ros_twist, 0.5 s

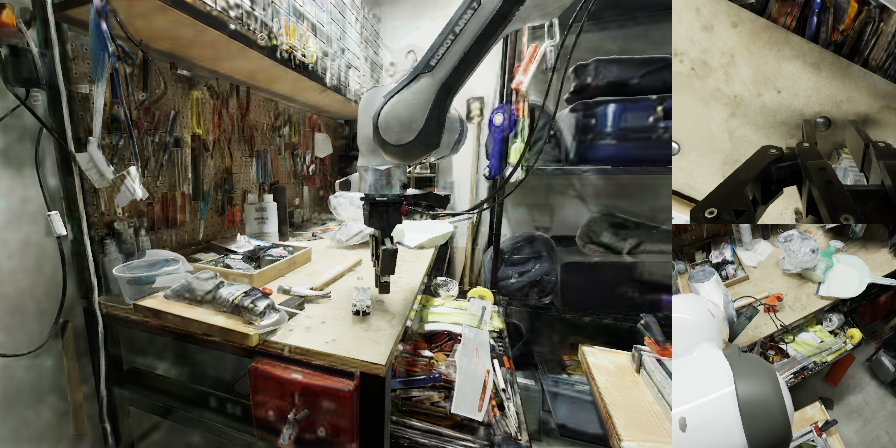R 496 -65 35, -2 1 -100, -52 85 2, 30. Camera 297 484 252, 47 -87 -17, -88 -47 -1

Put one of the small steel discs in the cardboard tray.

twist: {linear: {x: -0.001, y: 0.001, z: -0.020}, angular: {x: 0.00, y: 0.00, z: 0.00}}
gripper: {position: 0.030}
